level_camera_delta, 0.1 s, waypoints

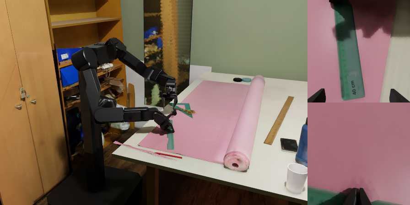R 119 779 1614, 66 74 11, 15 0 -99, 3. L 102 699 1813, -12 74 -66, -98 0 17, 63. Camera 796, 0 34 94, 100 0 0

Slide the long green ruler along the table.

R507465502500469504567 L500500500500499499501
